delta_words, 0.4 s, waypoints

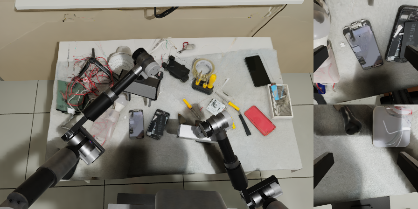R 171 1118 323, 3 98 21, 99 0 -14, 68. L -55 1110 471, -4 99 -15, 96 -1 -29, 82. Camera 1228, 1 92 38, 100 -2 0

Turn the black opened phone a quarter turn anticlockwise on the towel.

R left 80 down 18 away 21 tipaway 4 cw 2 close 5 L right 69 down 26 away 1 tipnear 2 cw 3 tipleft 1
